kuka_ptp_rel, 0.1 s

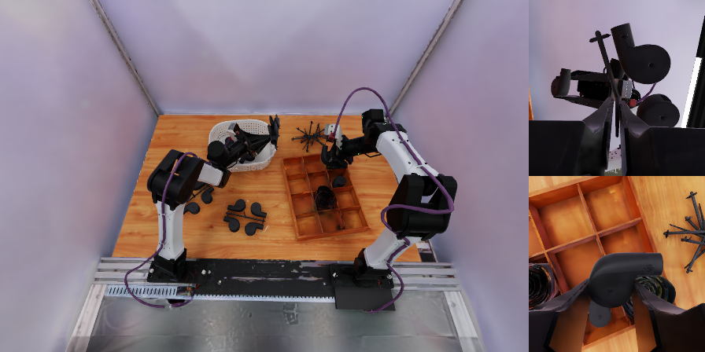R joints -1 100 81 -52 -45 -77, 382 -217 152, 23 71 -67, 97 -18 14, 40. L joints -21 123 57 82 33 -110, 428 11 214, 56 -79 23, 4 30 95, 4. Camera -110 -2 853, 51 3 -86, 2 -100 -2

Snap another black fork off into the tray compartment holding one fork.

R: PTP_REL {A1 -0.06, A2 1.59, A3 2.39, A4 -3.74, A5 2.56, A6 -3.81}
R: GRIP(0.0)
L: PTP_REL {A1 0.07, A2 0.07, A3 -0.06, A4 -0.03, A5 0.26, A6 -0.14}
L: GRIP(0.0)
